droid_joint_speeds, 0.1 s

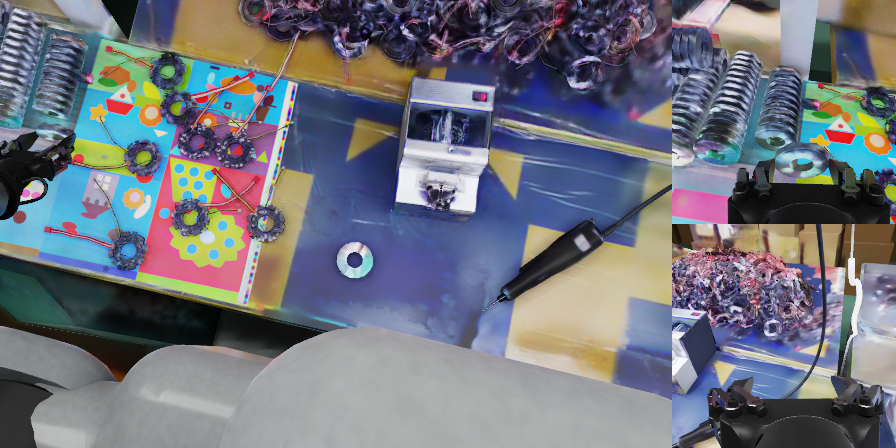R joints 84 -75 -85 116 4 -30 -78, 297 -463 269, 78 28 -57, 34 -94 0, 89. L joints 90 1 5 -96 -95 -18 -8, 335 528 72, 68 5 -73, 14 -99 6, 60. Camera 108 12 1133, 18 4 -98, 23 -97 0

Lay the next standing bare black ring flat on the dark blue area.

[0.00, 0.00, 0.00, 0.00, 0.00, 0.00, 0.00, 0.00, -0.06, 0.08, -0.06, -0.39, -0.40, 0.32, -0.27, 0.48]
